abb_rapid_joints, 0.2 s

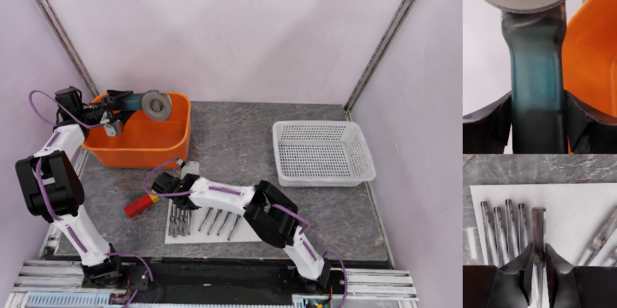R joints 64 125 97 -45 27 58, 243 97 41, 51 5 -86, 5 -100 -3, 14. L joints 18 111 84 1 80 97, 514 301 253, 45 -89 -8, -33 -8 -94, 56. Camera -119 -44 913, 55 0 -84, 2 -100 1
T_ROB_R: MoveAbsJ [63.6,125.0,96.8,-45.4,27.1,58.5], vmax, fine, tool0;
T_ROB_R: g_MoveTo 13.6;
T_ROB_L: MoveAbsJ [17.8,111.1,84.3,0.9,79.9,96.8], vmax, fine, tool0;
T_ROB_L: g_MoveTo 55.9;

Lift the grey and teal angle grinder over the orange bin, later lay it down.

T_ROB_R: MoveAbsJ [62.9,126.5,96.4,-44.5,27.1,59.4], vmax, fine, tool0;
T_ROB_R: g_MoveTo 0.0;
T_ROB_L: g_MoveTo 17.1;
